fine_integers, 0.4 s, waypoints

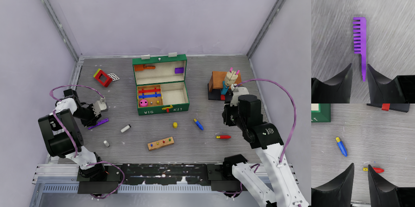R 208 -273 215, 76 7 -64, 10 -100 0, 22. L 261 369 36, 20 -37 -91, -90 -44 -2, 22. Camera -159 17 955, 50 2 -87, 0 -100 -2
20784,-27290,21540,-28086,-1330,-13058,2200,26079,36870,3578,24418,-15224,5546,2187

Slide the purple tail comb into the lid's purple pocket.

20785,-27288,21547,-28083,-1321,-13060,2149,25425,36732,1558,24358,-15291,5290,2094
